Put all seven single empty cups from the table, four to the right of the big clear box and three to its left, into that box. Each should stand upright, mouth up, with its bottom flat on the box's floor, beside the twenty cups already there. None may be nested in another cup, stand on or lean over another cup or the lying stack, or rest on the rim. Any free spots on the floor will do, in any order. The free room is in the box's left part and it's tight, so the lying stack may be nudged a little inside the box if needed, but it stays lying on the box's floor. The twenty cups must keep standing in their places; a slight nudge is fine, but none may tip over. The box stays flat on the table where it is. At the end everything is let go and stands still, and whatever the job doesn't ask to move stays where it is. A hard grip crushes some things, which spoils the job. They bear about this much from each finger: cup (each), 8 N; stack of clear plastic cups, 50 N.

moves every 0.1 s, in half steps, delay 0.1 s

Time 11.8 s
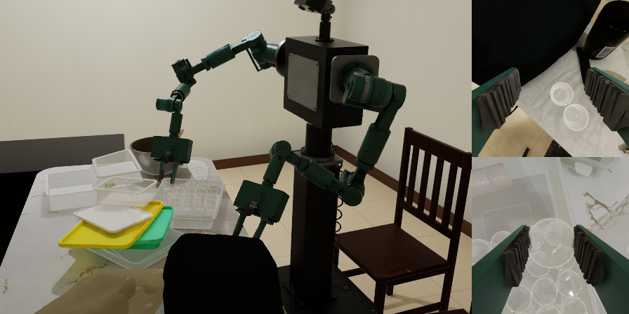C519 R432690713486587453404500528041e447612818 L504688595461578452422500563063e591666632

R499506474500486500500 L492516506510486491500
R501506475500488500500 L489516507511486493500
R499506478500490500500 L491516507510488495500
R499502485500494500500 L496508505505494498500e480498474
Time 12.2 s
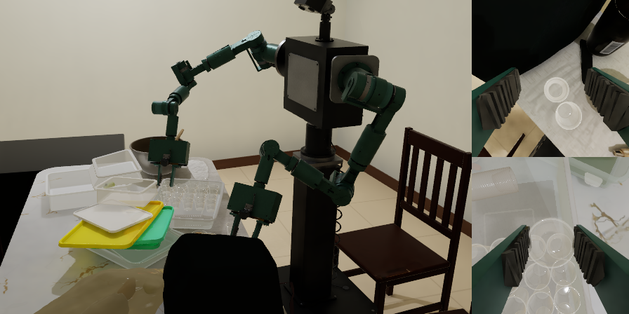C519 R431692708491587451402500519041e447613813 L502692596471584454416500555063e583666630

R498504487500496500500 L497508503505494498500e485500465
R499506485 L497512501506494496500
R499506485500496500500 L497512501506494496500
R498506487 L497512501505494498500
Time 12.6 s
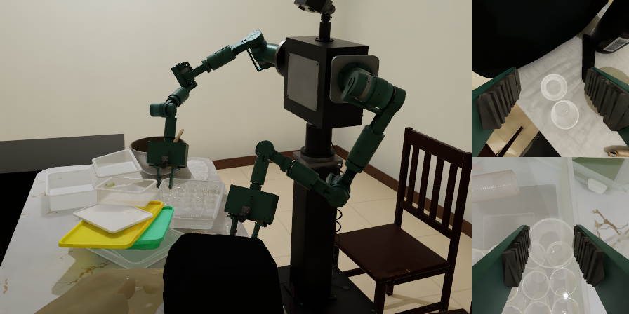C519 R431693705492587451401500516041e448614810 L502694597475586456414500550063e579665627

R498506487 L497510503505494498500e488498481
R500506487498498499500 L499508504505494498500e487498476
R500504489498496499500 L500508500505496498500
R499504491 L500508500503496497500
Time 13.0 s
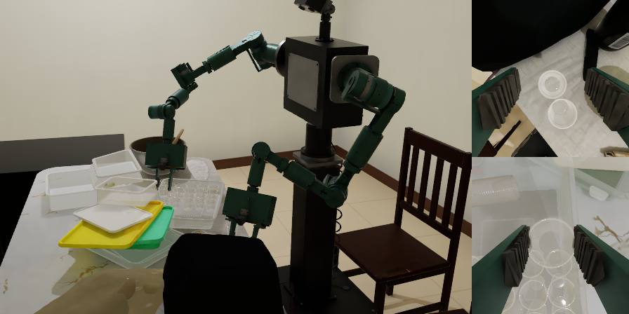C519 R430693702493586450401500514041e449615807 L501696598479589459411500546063e577665625

R501504492 L497506501503496499500
R500504494 L497506501
R499504496 L500506500e498500480
R499504496 L500506500e498500476
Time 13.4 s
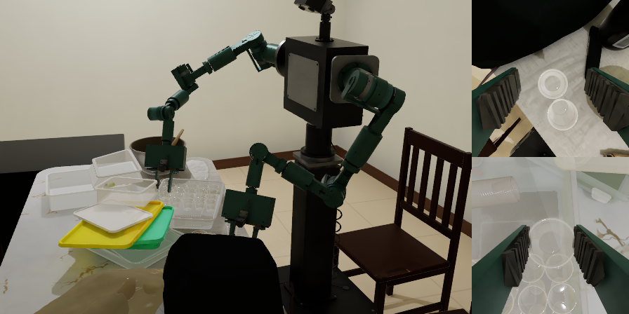C519 R430694701494586450401500513041e450615805 L501698598480590460410500544063e576664624

R499504496 L501504498
R501504496 L500504500
R501504496 L500504500
R499504496 L502504501
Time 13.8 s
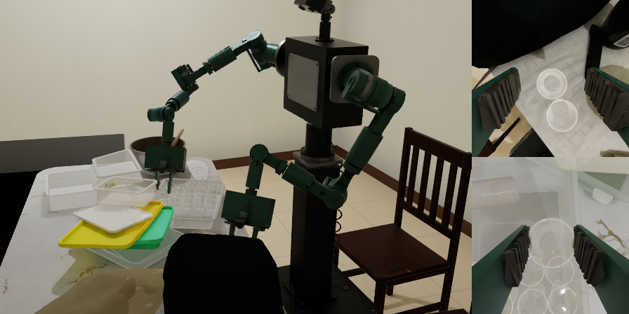C519 R430695700494586450401500513041e450616804 L501699598481590460410500544063e576664621

R499504497 L502504501
R501504498 L500504500501498498500e495498483
R501504496 L500504500e496498482
R499504496 L498504499
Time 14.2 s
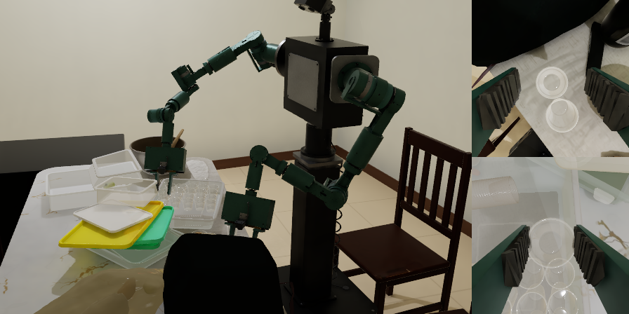C519 R430696699494586450401500513041e450616804 L501700598481590460410501544063e576664620

R499504497 L500504500
R501504498 L500504500
R501504496 L500504500
R499504496 L500504500
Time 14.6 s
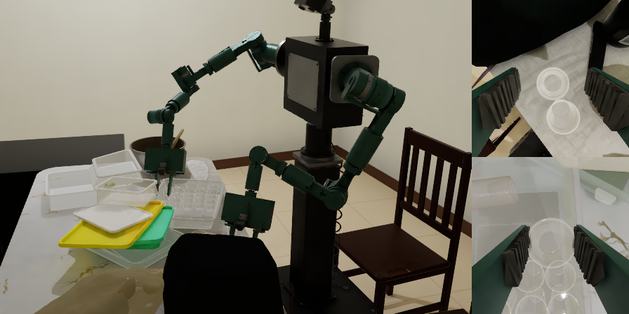C519 R430697698494586450401501513041e451617803 L501700598482590460410501544063e576664619

hold
hold
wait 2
R505506498502498501500 L499504502
R513512494 L497510503502498501500
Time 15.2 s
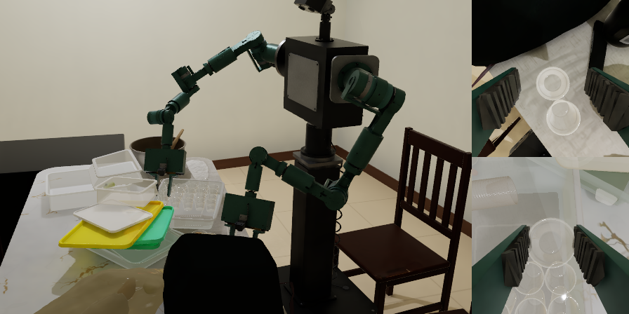C519 R430697698494586450401500513041e451617802 L501701598482590460410501544063e576664619

R511518493 L497514503
R508524496502498501500 L497518501
R505526498 L500520500
R503526499 L502522501
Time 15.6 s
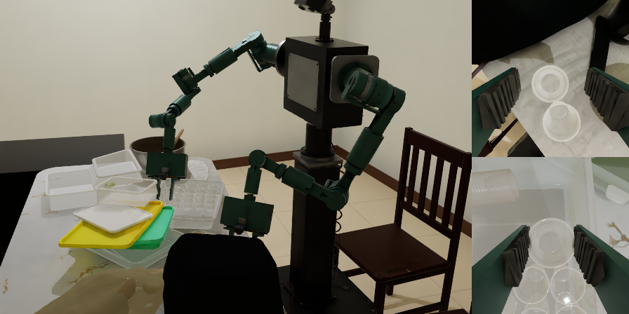C519 R432701697494587451401500511041e453619800 L501704598482590460410501543063e577665619

R500528500 L500522500
R500518500 L500514500e505500487
R497514501 L500510500e505500487
R494518504 L500512500
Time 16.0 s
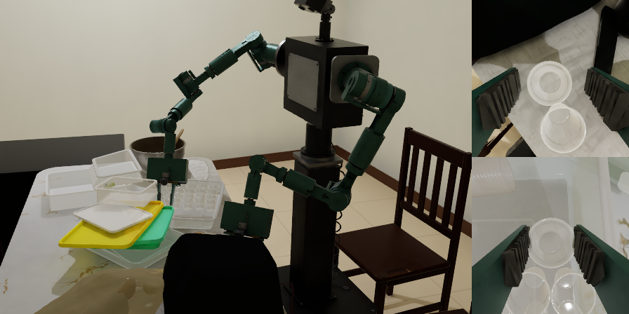C519 R432706697494587451401499511041e454621799 L501708598482590461410500543063e578665618

R496516505 L500512500
R497508503 L500508500
R498504499 L500504500500500500482
R500504500 L500504500500500500482
